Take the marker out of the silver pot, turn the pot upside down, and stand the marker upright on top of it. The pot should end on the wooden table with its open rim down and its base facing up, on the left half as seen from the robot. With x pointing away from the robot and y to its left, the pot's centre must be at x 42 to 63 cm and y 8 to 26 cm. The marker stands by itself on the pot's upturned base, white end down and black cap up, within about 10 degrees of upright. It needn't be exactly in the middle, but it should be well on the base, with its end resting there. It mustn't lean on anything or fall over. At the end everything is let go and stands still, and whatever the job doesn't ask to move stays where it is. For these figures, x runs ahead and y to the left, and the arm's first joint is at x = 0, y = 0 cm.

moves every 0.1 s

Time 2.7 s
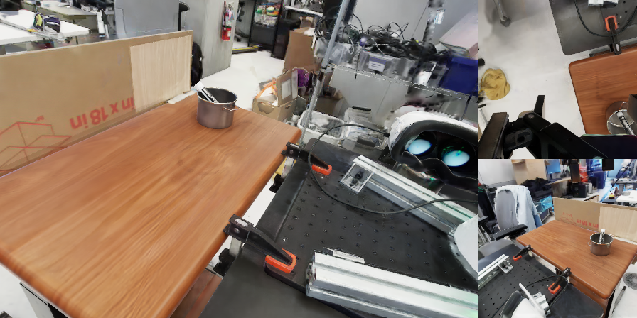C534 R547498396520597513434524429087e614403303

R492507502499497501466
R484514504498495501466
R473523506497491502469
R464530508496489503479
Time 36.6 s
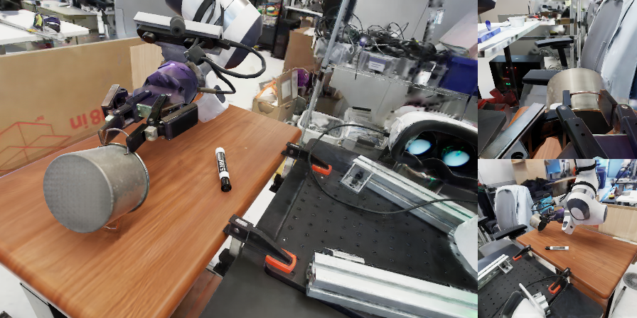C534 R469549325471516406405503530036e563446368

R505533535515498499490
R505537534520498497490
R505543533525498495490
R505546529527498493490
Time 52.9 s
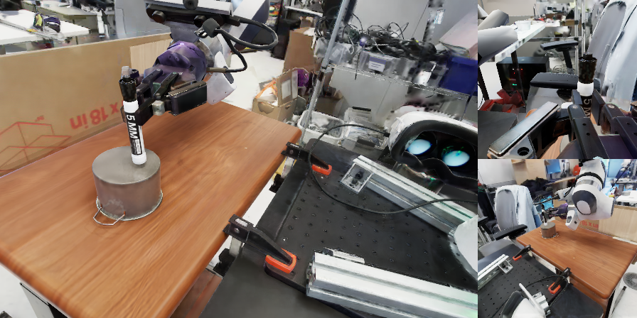C534 R473542329474515405404505527015e565442366

R486491504496502507490
R487492505496502507490
R487492505497502507490
R487492505497501507490
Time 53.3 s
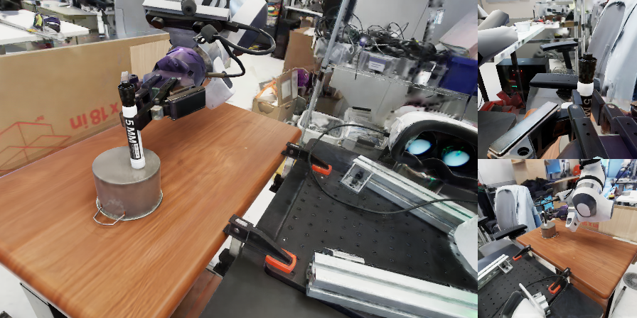C534 R472543329474514405404506527015e564443367

R487490505497501507490
R488490505498501507490
R488490505498501507490
R489490505498501507490
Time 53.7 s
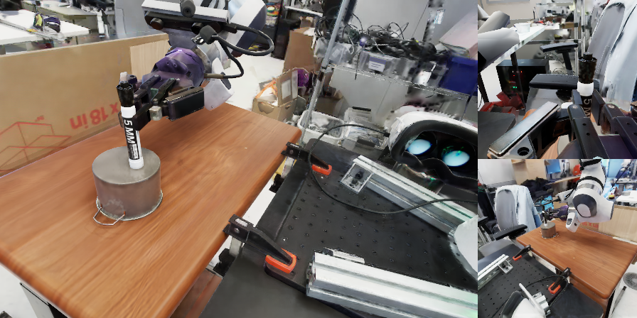C534 R472543329474513404404506527015e564444367

R489489505498501507490
R489489505498501507490
R490490504498502505490
R493492502498501504490
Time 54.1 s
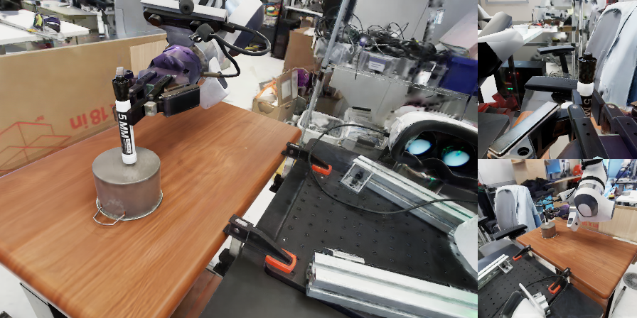C534 R470542330473512405404502528015e563445367

R497494501
R499497500
hold
hold
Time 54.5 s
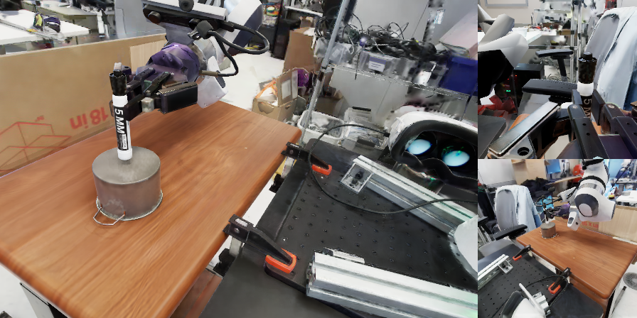C534 R469541330472510405404500528015e563445368

hold
R501502499
R501503499
R501505499
R501506500
R500507500
R500507500
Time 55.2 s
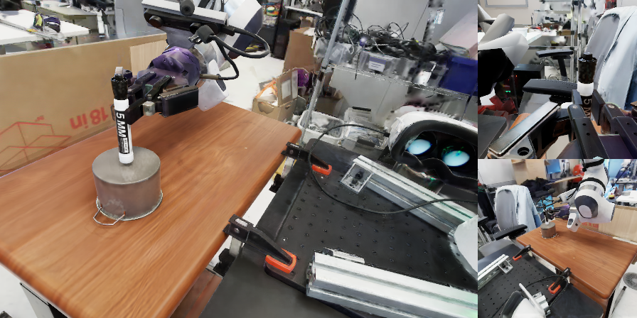C534 R469542330472509404404500528015e563446368

R499508500
R499508500
R499508500
R499508501
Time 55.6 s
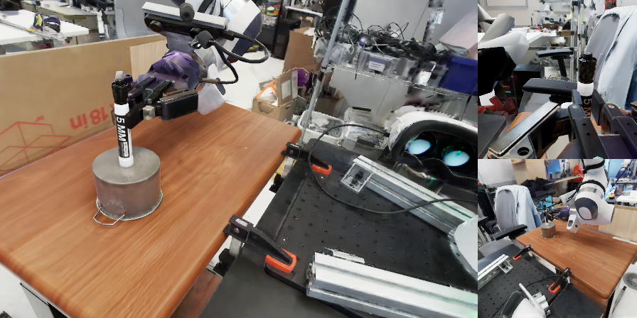C534 R469543330472509404404500528015e563447368

R500509501
R500511501
R500512501
R500500500500500500490
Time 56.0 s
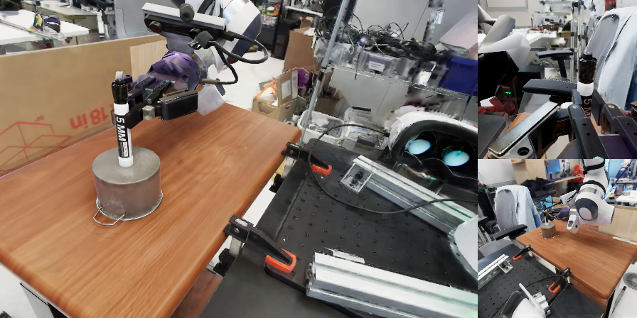C534 R469543330472508404404500528015e562448368

hold
hold
hold
R500500500500500500538
R500500500500500500538
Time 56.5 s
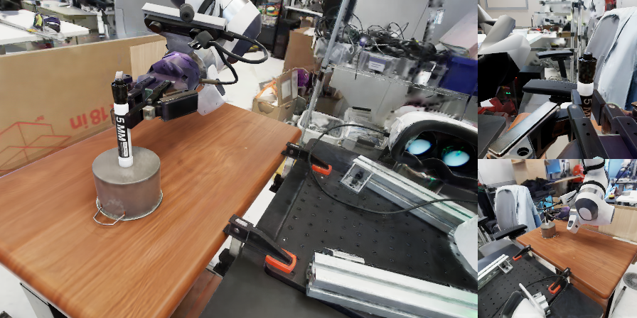C534 R469543330472508404404500528021e562448369

R500500500500500500537
R500500500500500500528
R500500500500500500519
R500500500500500500510
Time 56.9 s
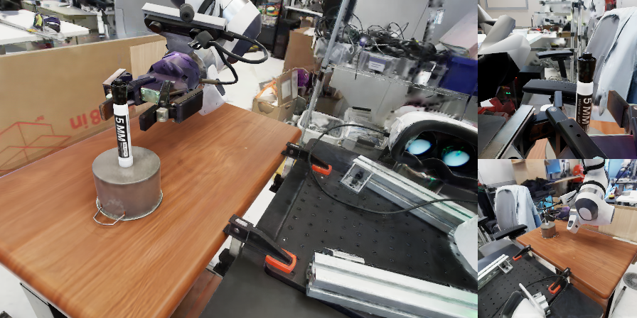C534 R469543330472508404404500528053e562448369

hold
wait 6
R503499509
R505497517
R509495527
